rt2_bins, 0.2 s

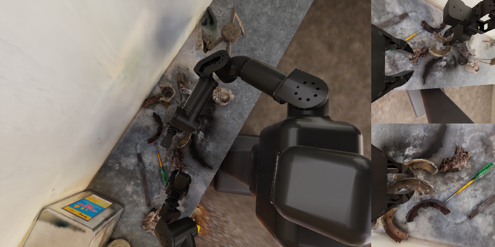R 408 -160 76, 4 3 -100, 95 -30 2, 40. L 336 76 175, -15 -45 -88, -95 31 0, 51. Camera 330 -41 1087, 2 -16 -99, -99 -12 0

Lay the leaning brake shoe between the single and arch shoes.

0 132 139 122 125 130 137 255 128 128 128 128 128 128 114
